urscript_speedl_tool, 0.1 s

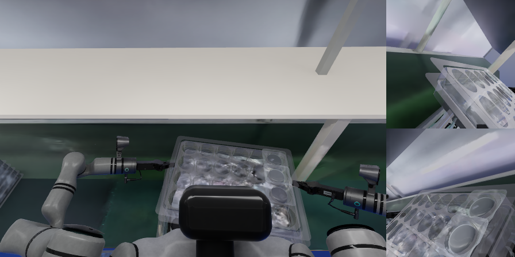R 353 618 318, -74 43 52, 67 55 49, 0. L -88 622 401, 92 31 22, 37 -64 -68, 0. Camera 838, -1 72 69, 100 1 0

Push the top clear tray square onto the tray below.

speedl(in_tool([0.000, 0.000, 0.000, 0.00, 0.00, 0.00]), a=5) # right
rq_move(255) # right
speedl(in_tool([0.004, 0.007, 0.013, 0.00, 0.00, 0.00]), a=5) # left
rq_move(255) # left
